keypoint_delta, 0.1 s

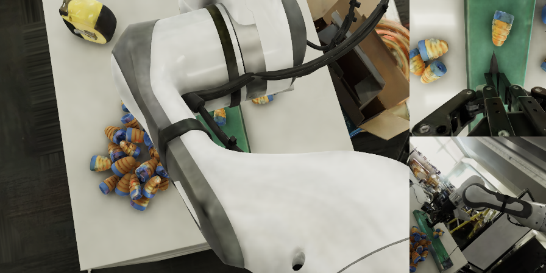R 14 664 276, 0 100 0, -98 0 -20, 13. Camera 700, 0 97 26, 100 0 0

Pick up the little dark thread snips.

R499497500491500498508500502
